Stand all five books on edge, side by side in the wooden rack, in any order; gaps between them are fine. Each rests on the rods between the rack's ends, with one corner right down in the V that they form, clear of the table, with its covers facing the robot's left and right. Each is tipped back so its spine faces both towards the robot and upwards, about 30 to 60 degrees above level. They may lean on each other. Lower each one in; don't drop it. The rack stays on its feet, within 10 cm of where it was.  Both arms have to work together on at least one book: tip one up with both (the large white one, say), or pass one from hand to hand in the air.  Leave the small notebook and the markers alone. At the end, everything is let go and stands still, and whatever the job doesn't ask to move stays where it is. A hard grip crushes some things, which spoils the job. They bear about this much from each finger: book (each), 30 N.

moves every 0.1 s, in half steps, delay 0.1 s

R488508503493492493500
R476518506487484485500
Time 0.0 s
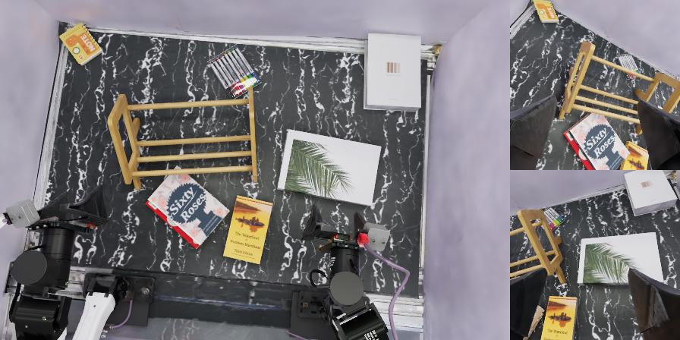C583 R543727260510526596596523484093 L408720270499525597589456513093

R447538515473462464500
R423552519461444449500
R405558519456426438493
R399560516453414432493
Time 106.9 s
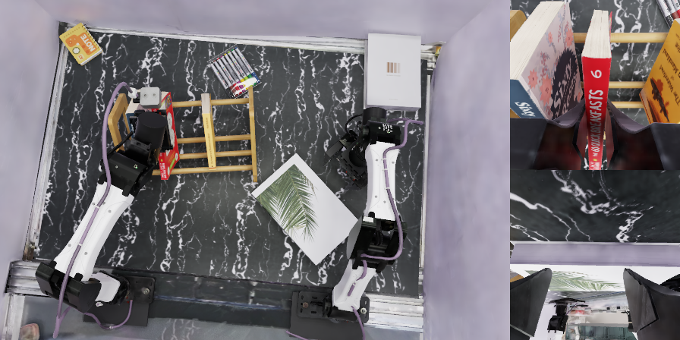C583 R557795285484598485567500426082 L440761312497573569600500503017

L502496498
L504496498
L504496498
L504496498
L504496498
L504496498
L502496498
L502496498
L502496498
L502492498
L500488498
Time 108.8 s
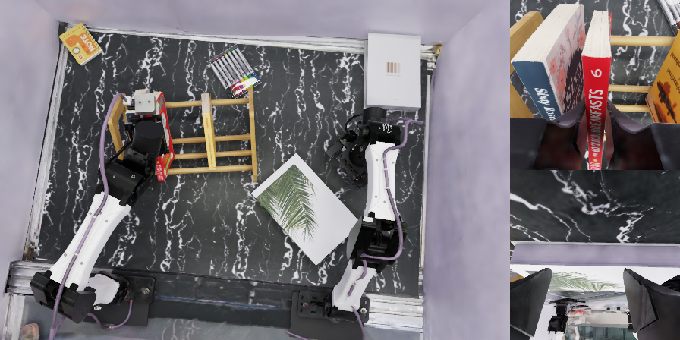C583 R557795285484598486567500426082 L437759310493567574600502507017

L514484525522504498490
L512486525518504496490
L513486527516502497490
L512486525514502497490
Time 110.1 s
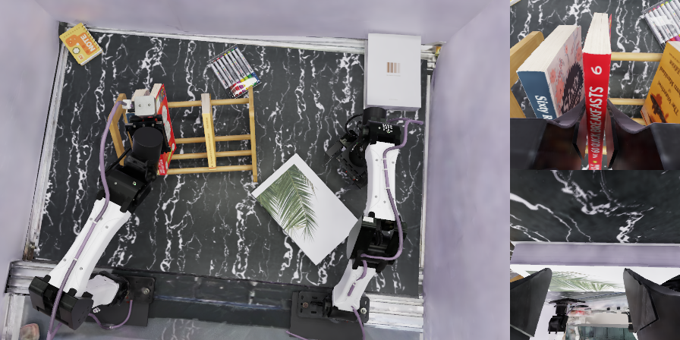C583 R557795285484598486567500426082 L439756313495558582600501506017

L504506498
L502506498
L502506498
L500504500
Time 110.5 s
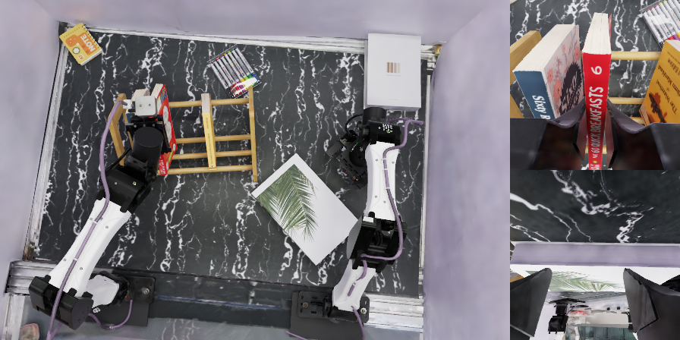C583 R557795285484598486567500426082 L439756313496558581600500505017

hold
hold
hold
hold
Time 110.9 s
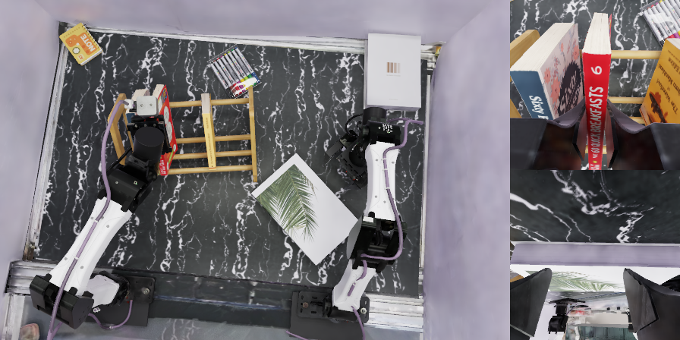C583 R557795285484598486567500426082 L439757313496558581600501505017

hold
L498500498
L498504496
L499510492502500500490
L499514488
L499512490
L501498494508500497490
L501496490510500497490
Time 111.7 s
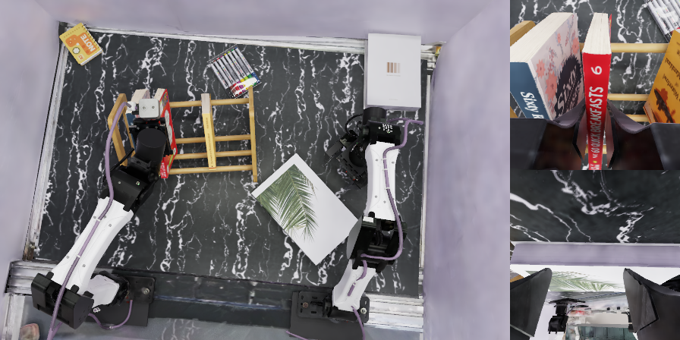C583 R557795285484598486567500426082 L439761312495560580600502505017

L501496488508500497490
L499496488506500499490
L499498488
L499498488
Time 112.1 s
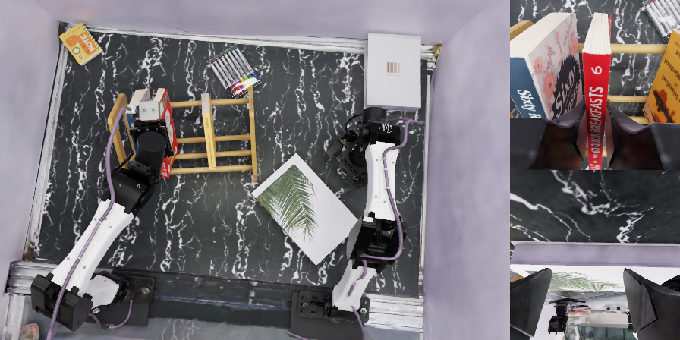C583 R557795285484598486567500426082 L439762312496558582600501505017

L497496488
L497496488
L497496488
L497496488
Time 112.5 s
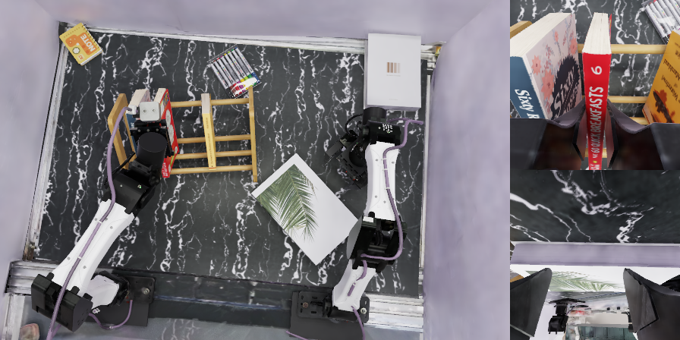C583 R557795285484598486567500426082 L439762312496557582600501505017

L497496488
L497496490
L497498492
L498500496
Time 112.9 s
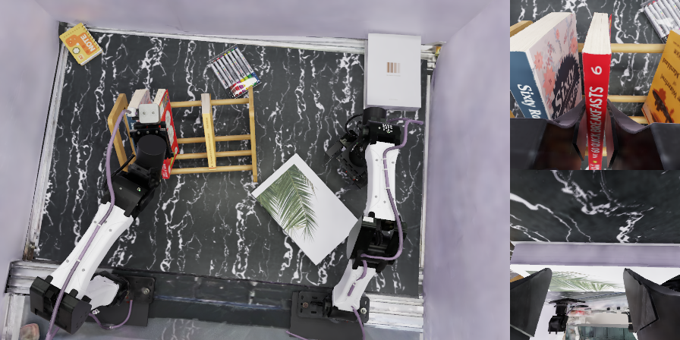C583 R557795285484598486567500426082 L440761311496556583600500505017

L496502496
L498502498
L498502498
hold
L498502498
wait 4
R500506496 L498502498498500500508
R497514494
R495528492 L498502498498500500517
